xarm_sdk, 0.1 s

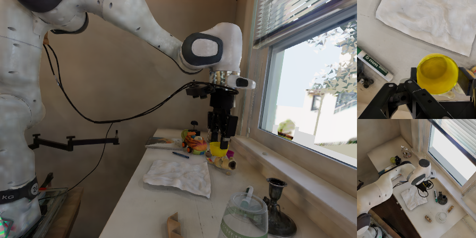R 590 -122 114, 3 -2 -100, 3 100 -2, 60. Camera 303 -588 253, 30 94 -14, 95 -29 9
arm.set_servo_cartesian([590.4, -121.6, 113.7, -178.7, 1.8, 178.3])
arm.set_gripper_position(573)

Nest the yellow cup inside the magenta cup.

arm.set_servo_cartesian([651.4, -58.8, 113.6, -179.8, 0.0, 179.2])
arm.set_gripper_position(187)
